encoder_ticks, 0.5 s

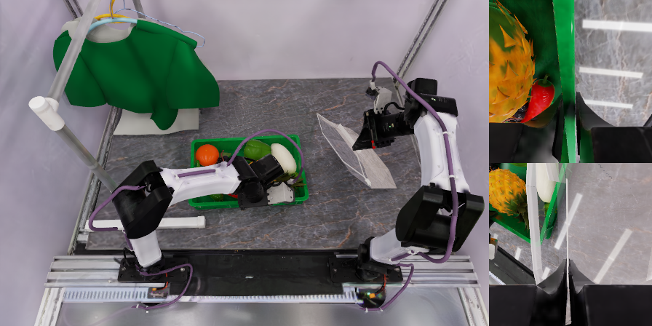R joints -14 85 82 -69 -38 -25, 298 -277 214, 37 55 -75, 41 -82 -40, 2. L joints -59 102 68 -43 -1 29, 193 28 51, 13 -18 -97, -99 -5 -12, 10. Camera -178 10 942, 50 3 -87, 1 -100 -3
1892,3019,2980,1264,1614,1762,2,1381,3207,2821,1559,2035,2382,10

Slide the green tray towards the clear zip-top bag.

1892,3019,2980,1263,1614,1762,0,1380,3202,2828,1542,2036,2378,0
